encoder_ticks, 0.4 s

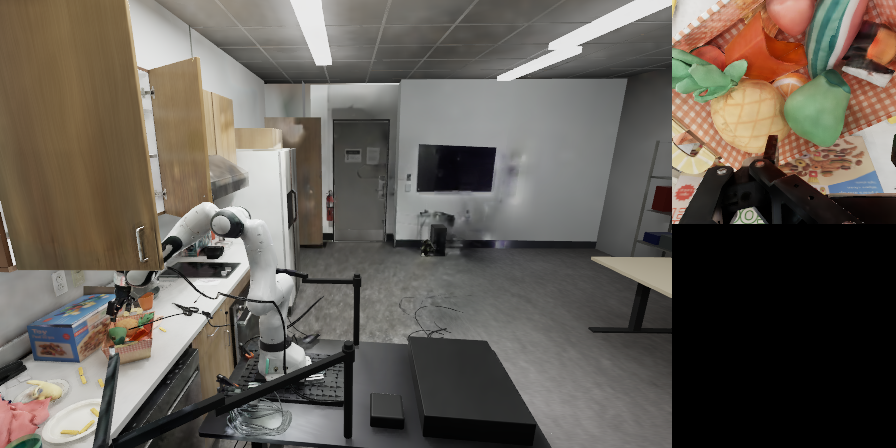R joints -14 13 15 -118 -9 148 8, 658 14 174, 30 -1 -95, 0 100 0, 82. Camera -377 1211 887, 9 -97 -23, -100 -10 0
1892,2195,2223,705,1947,3729,2139,82

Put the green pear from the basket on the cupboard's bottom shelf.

1884,2200,2231,712,1943,3727,2141,83
